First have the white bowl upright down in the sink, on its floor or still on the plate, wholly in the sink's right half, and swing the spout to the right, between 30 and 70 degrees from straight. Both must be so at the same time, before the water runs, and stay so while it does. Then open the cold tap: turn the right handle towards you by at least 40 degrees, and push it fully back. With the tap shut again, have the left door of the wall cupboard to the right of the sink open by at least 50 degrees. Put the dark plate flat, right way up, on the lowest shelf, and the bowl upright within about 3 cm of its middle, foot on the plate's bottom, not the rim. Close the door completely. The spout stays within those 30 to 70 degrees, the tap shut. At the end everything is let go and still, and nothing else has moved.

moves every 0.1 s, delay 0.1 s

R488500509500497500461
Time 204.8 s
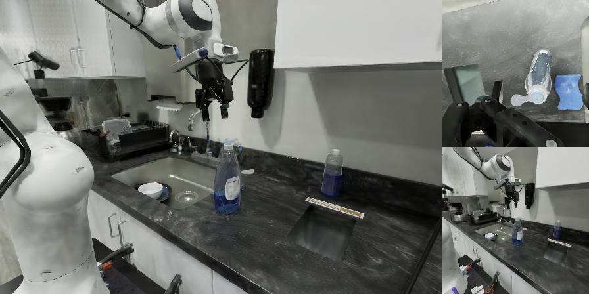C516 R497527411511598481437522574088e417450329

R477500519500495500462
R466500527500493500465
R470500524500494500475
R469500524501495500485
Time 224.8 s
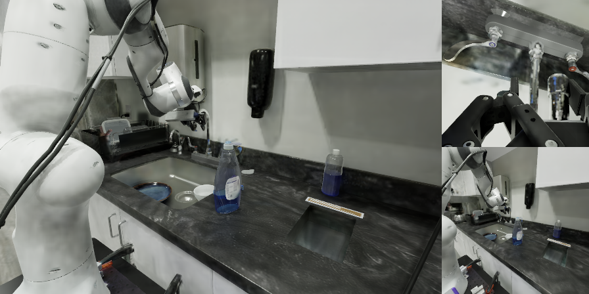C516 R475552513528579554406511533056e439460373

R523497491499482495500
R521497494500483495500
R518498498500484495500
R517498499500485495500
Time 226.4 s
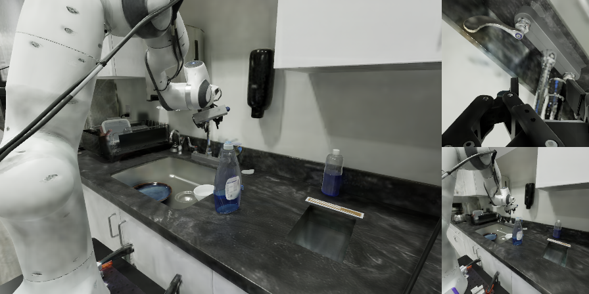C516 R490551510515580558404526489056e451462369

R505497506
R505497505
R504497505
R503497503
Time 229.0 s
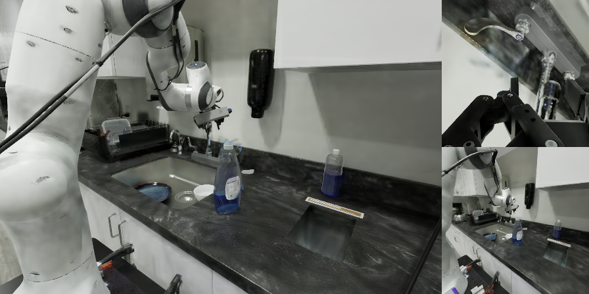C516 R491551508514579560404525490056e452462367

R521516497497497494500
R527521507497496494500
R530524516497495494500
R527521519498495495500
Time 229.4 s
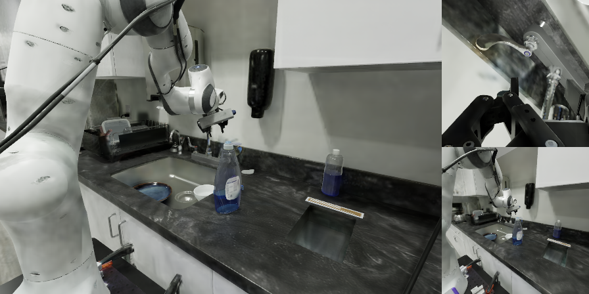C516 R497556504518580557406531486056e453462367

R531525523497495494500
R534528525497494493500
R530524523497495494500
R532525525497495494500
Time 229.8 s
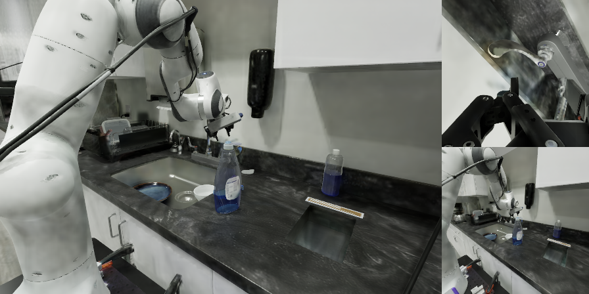C516 R505561508520580556409536481056e458467372

R534526527496494494500
R531524530496495495500
R527522532496496496500
R522519534497497497500
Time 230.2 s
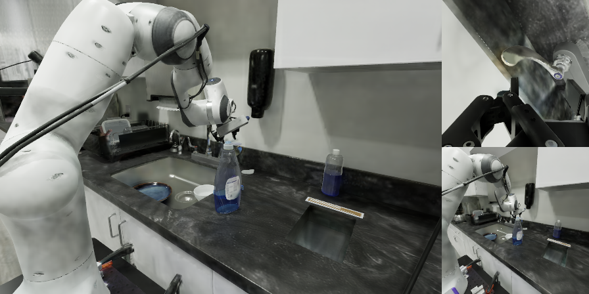C516 R512567513521580555412540476056e463473378

R519516535498497498500
R518515533498497497500
R518516531498497497500
R516519521497495495500
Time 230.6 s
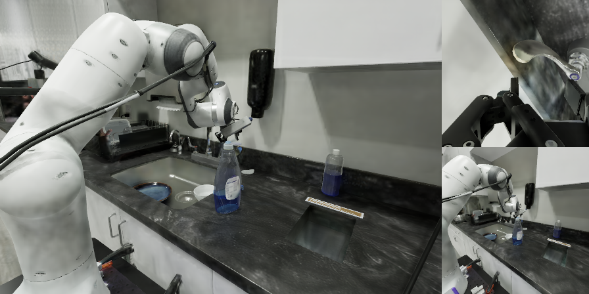C516 R516570521521580556413541473056e466480383

R514521512496492493500
R513523504495490492500
R513523499495489491500
R511521498496491493500
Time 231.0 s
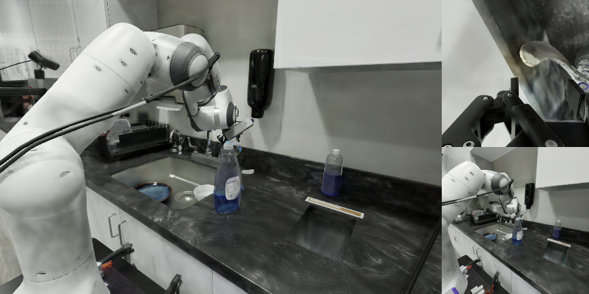C516 R518573524521581555417545466056e468485386

R510519498497493494500
R508517498498496496500
R507515499499497497500
R506515499
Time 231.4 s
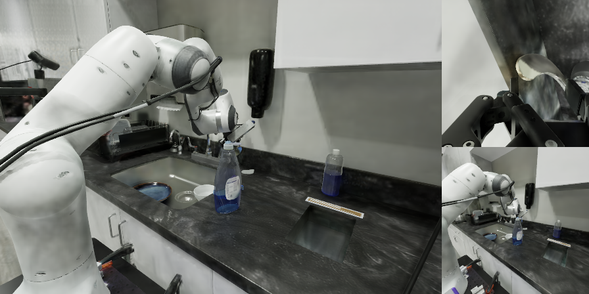C516 R519578523521582554423548458056e469487386

R505515499
R505515496
R503516493
R501517488
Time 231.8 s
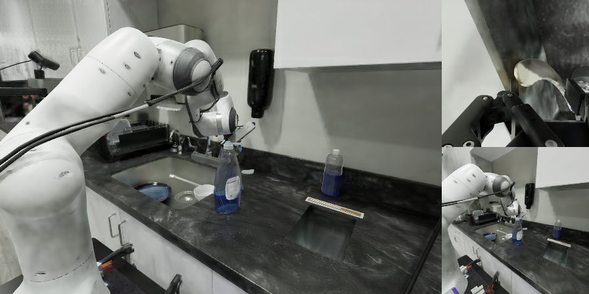C516 R519580522522581554424549457056e470487387

R499519484
R497520477
R494521470
R490521464497501501500
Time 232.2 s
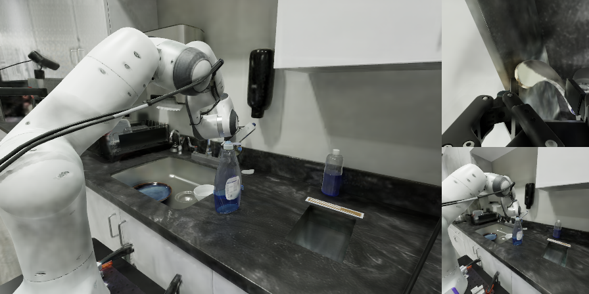C516 R520580522522579557425551458056e470487386

R487521460496502502500
R484521458496503503500
R481520458495503503500
R478519459495503503500
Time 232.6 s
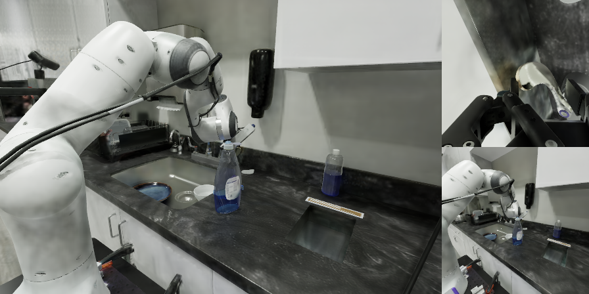C516 R518581517523578558426553458056e469484384

R475519460495502503500
R479518467496502503500
R478518470496502503500
R478517473496502503500
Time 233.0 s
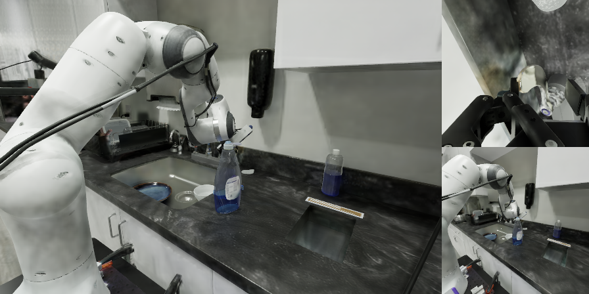C516 R515581512523579557426552457056e467480382

R478517474496502502500
R481516478496502502500
R482516479497502502500
R482516481497502502500
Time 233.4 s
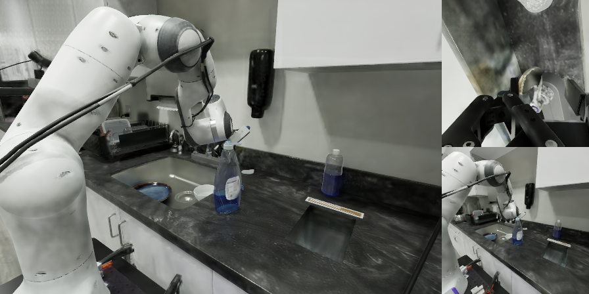C516 R511581508523579557426552457056e465477381

R482515481497502502500
R482515481497502503500
R482515481497502503500
R484515483497502502500
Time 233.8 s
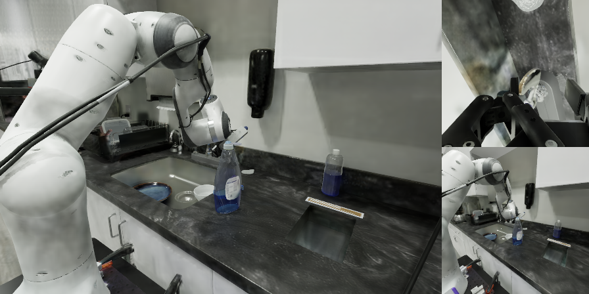C516 R509581507523579557426552458056e463475380

R487515484497502502500
R489515485497502502500
R490515486497502502500
R491514486497502502500
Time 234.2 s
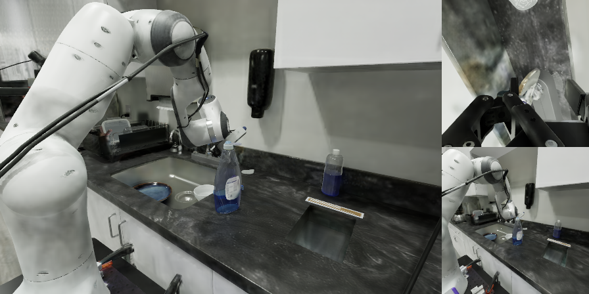C516 R508581506523579557426552458056e462474380

R491514486497502502500
R491514486497502502500
R492514486497502502500
R499509491497502502500
R507504496497501502500
R514499501497501502500
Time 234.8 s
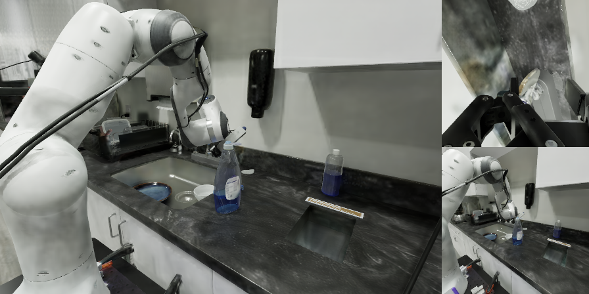C516 R508581506523579557425552458056e462474380

R521494507497501502500
R526490513498501502472
R528490518498501502472
R527495519499500502476
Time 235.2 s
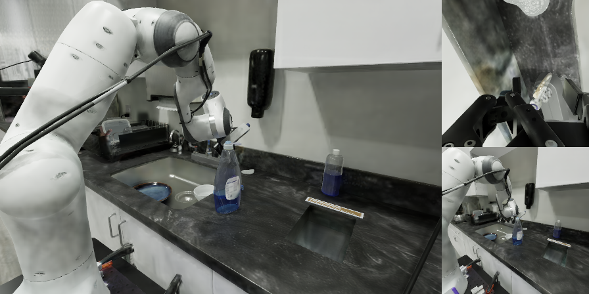C516 R512578506523580555425550458047e464475378

R526500519499500502485
R525503521500500501495
R527502523
R525502525
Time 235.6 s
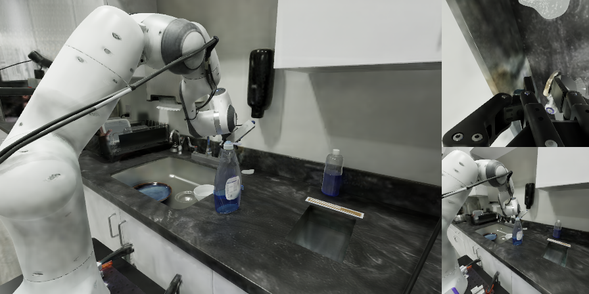C516 R518576509523581554425550457028e468477379

R522502525
R520502524
R518501524
R515501522
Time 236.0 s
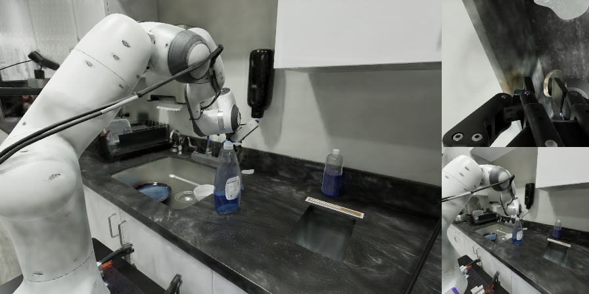C516 R522576513523581554425550457028e470481381

R513501521
R511501520
R510501519
R509501518
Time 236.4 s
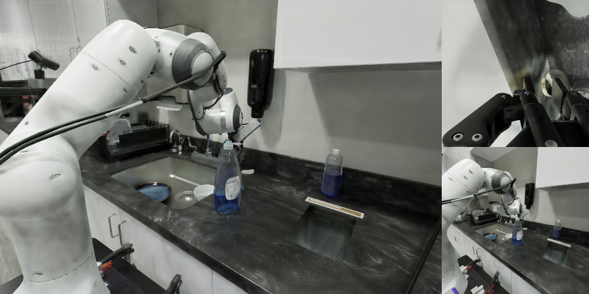C516 R525576517523581554425550457028e472484382

R509501517
R508501517
R507501516
R507501516
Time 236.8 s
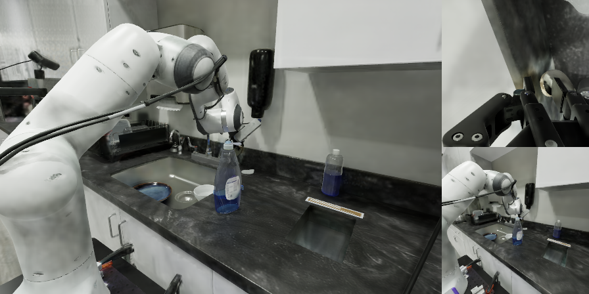C516 R526576519523581554425550457028e472486383

R506502515
R506502515
R506502515
R506502515
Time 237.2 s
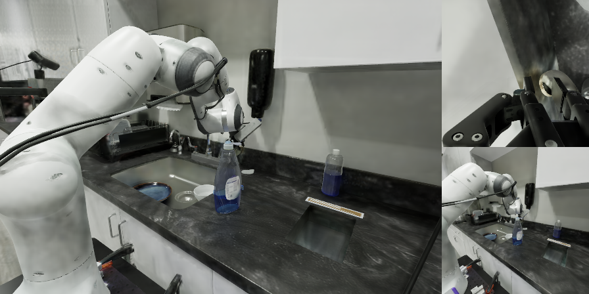C516 R526576520523581554425550457028e472487384

R506502515
R505502513
R505501512
R505501512
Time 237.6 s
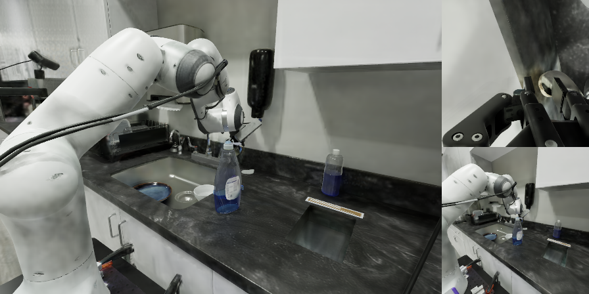C516 R527576521523581554424550457028e473488385

R505501512
R505501512
R505501512
R505501512
R505501512
R503499506
R501497500
R499493494
R497490488
R491486479499500501522
R486483471498500501522
R476488464496500500519
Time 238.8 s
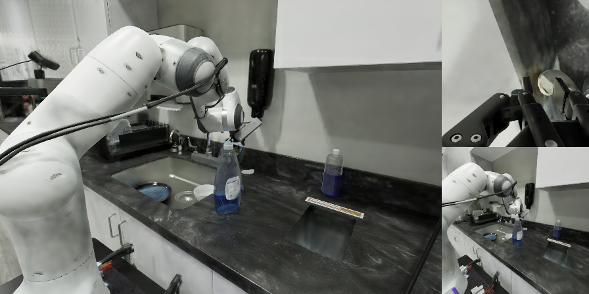C516 R526575520522581554424549458036e472486383

R468494458494501500509
R461500455492502501500
R467503459493503501500
R468506457493504501500
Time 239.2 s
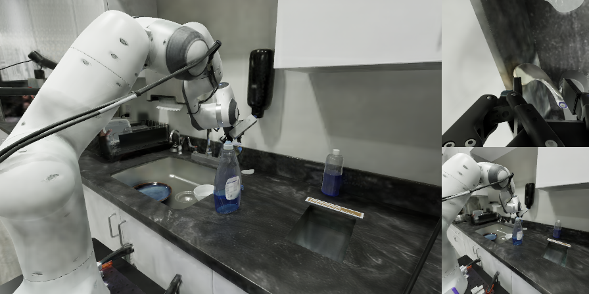C516 R518573512522583551425547454050e468478379

R469508456492504501500
R467509453491505500500
R474507459493505500500
R472509460492505499500
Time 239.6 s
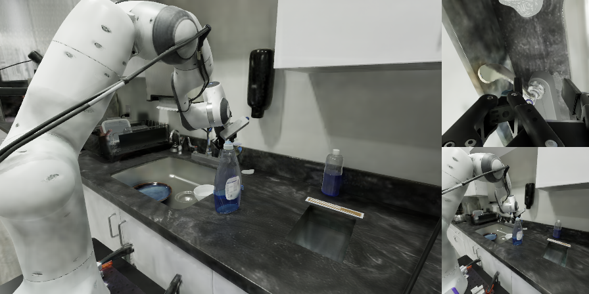C516 R510575505521586546424544452050e463472376

R470511461491505499500
R467515461491505499500
R465521464490505499500
R466525468490505498500
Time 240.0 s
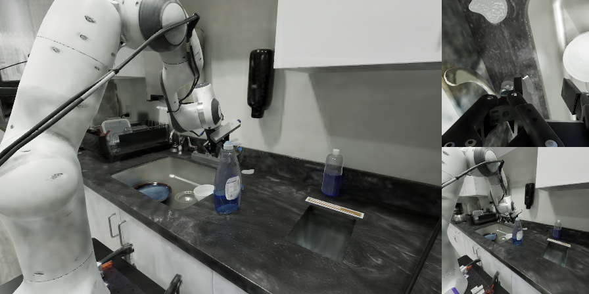C516 R499579496521590539423540450050e457467374

R468527472491505498500
R470531479492505498500
R473534484492505499500
R474536488492505499500
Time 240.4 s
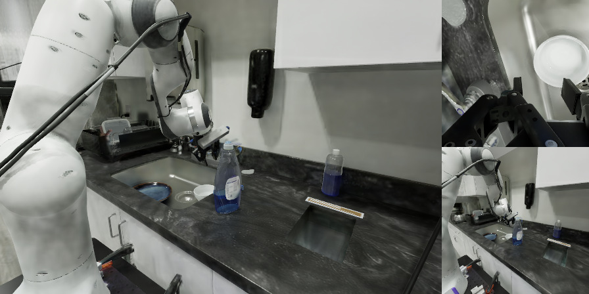C516 R489586490522592533423537448050e453466375

R482530493494504499500
R482533497495504499500
R482537498494504499500
R480541499494504499500
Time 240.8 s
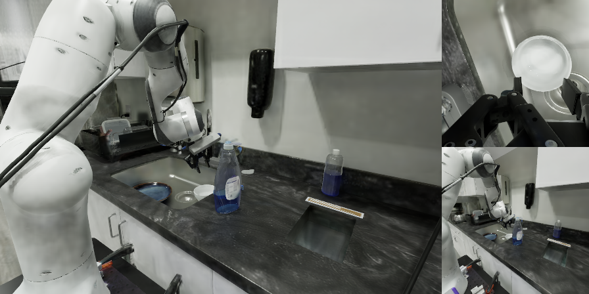C516 R480596488522594526422533447050e451468379

R483536502495504499500
R487533505495503498500
R491529506496503498500
R493525506496503498500
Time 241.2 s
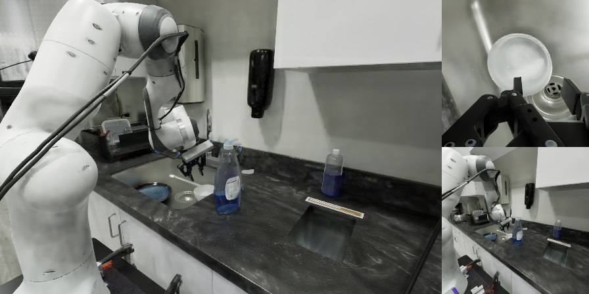C516 R473605486522595521421530446050e451471384

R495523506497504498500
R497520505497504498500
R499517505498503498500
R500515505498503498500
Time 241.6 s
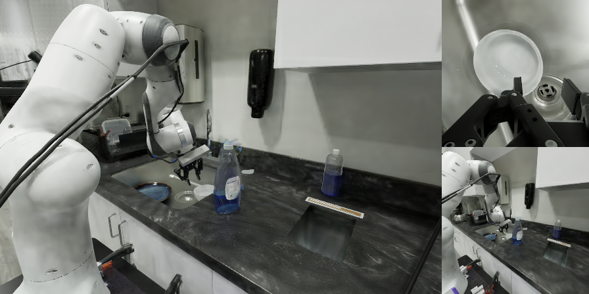C516 R469611487522596518421528446050e450474387

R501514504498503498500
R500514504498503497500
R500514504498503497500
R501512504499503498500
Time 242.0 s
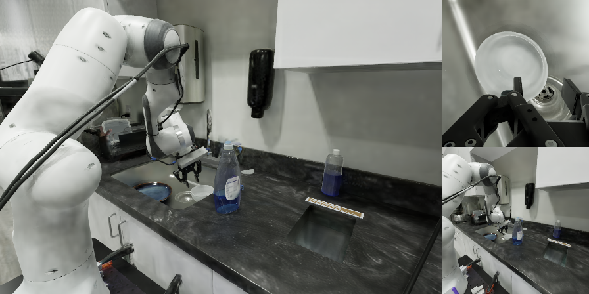C516 R468613487522596517421528446050e450475389

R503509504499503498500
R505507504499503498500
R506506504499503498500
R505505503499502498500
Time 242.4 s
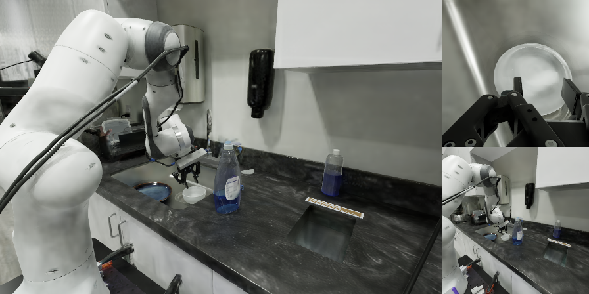C516 R467615487522596517420528446050e450476390

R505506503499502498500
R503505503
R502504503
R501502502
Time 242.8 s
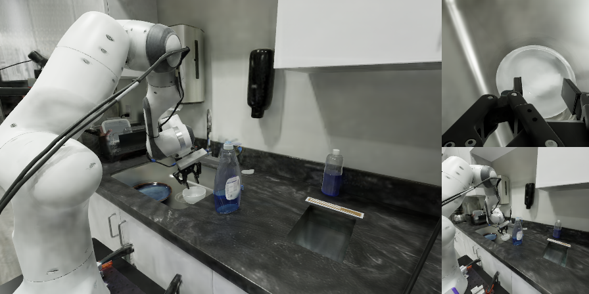C516 R468616488523596516420528447050e450477391

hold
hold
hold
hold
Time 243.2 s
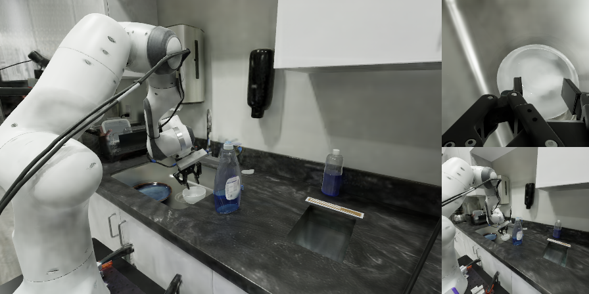C516 R468616488524596515420528447050e451478391

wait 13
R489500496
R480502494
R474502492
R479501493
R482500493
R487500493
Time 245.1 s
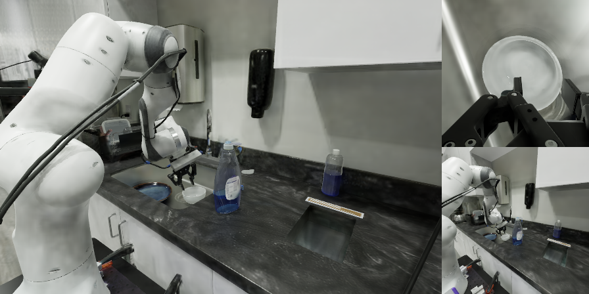C516 R462617487524596515420528446049e448477392

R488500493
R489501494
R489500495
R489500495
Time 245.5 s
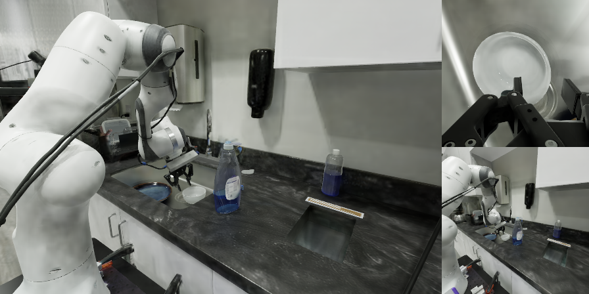C516 R458617486524596515420528446049e446477392

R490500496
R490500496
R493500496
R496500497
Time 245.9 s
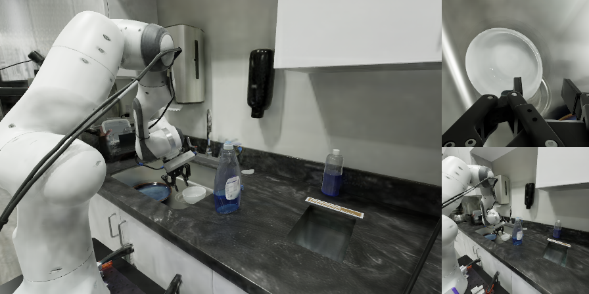C516 R455618486524596515420528446049e445476392

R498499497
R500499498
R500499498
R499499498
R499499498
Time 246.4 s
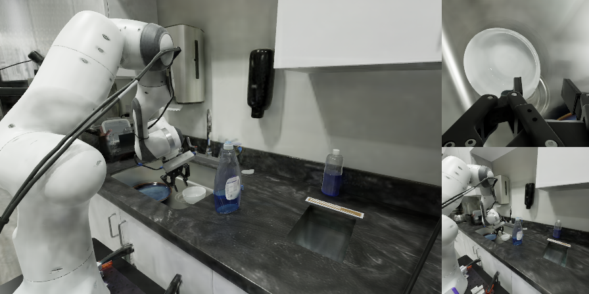C516 R455618485524596515420529447049e445476392

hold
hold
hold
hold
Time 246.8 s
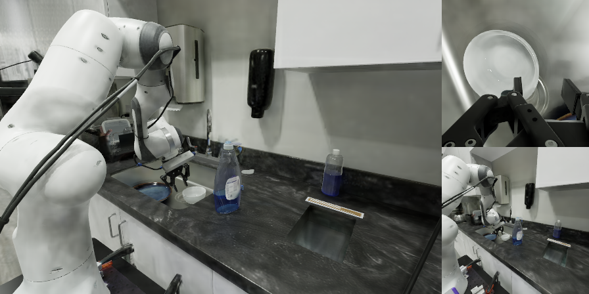C516 R455617484524596515420529447049e445476391

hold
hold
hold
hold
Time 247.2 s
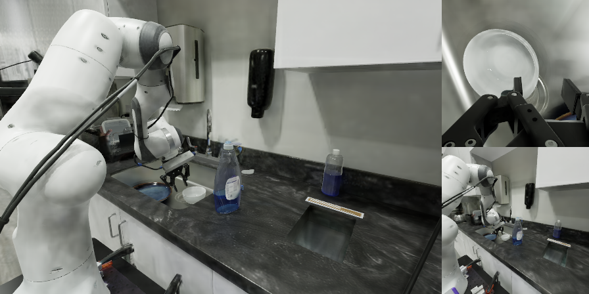C516 R454617485524596515420529447049e445475391

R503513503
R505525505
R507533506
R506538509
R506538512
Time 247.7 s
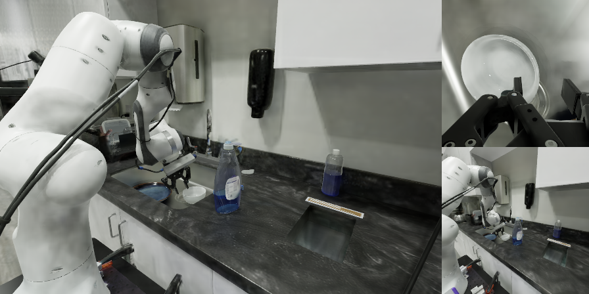C516 R456620484525596516420529447049e445477392

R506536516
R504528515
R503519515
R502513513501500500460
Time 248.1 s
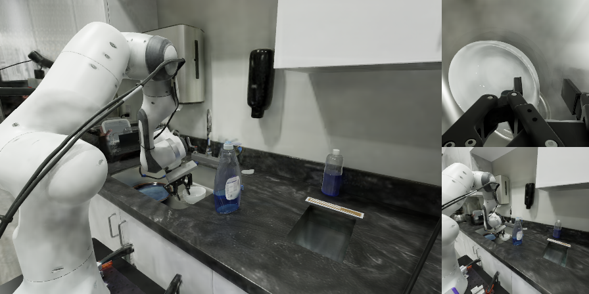C516 R457629484524596515420528447049e447482397

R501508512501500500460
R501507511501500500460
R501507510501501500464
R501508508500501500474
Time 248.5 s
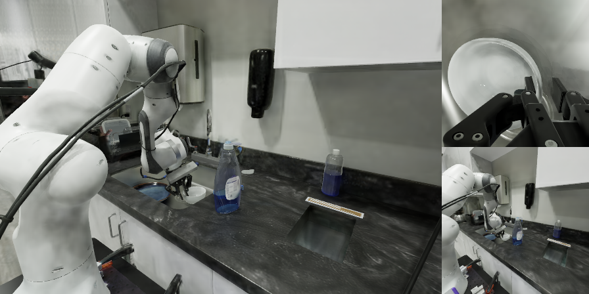C516 R458630485524596516420529447021e447484398

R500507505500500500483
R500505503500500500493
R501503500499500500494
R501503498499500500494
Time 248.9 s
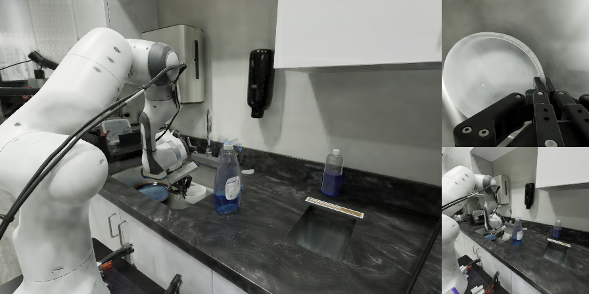C516 R458631487524596516420529448006e447485399

R500503498499500500494
R500503497
R500503497
R500503497
R500503497
R500503497
R500503497
R500488497
R500473497
R498460498
R496447498
R483451499499502500494
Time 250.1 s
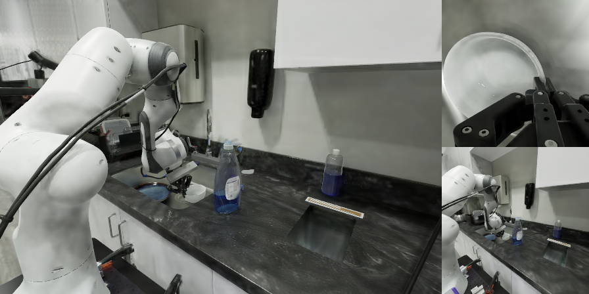C516 R457629489523596516419529449006e447484398

R469460498498505500494
R458472496497506501494
R451481497497507501494
R450485499498509501494
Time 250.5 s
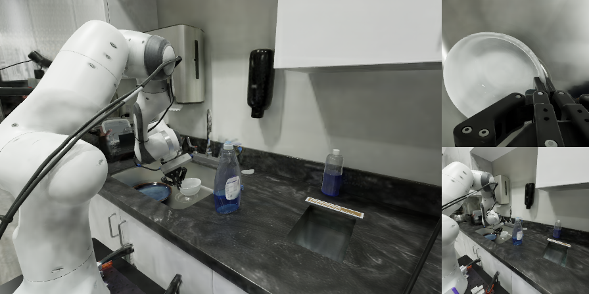C516 R451622491523596516417528451006e445481396

R452485502498509500494
R465485503499508500494
R465486506499508500494
R464488508499509501494
